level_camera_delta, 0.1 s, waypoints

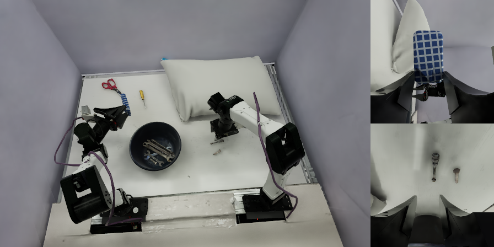R 139 892 415, 7 100 5, 30 3 -95, 41. L -271 764 468, 38 5 93, 5 -100 4, 51. Camera 969, -1 88 47, 100 1 0

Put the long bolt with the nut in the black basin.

R509504495496504497501 L500500500500499500460
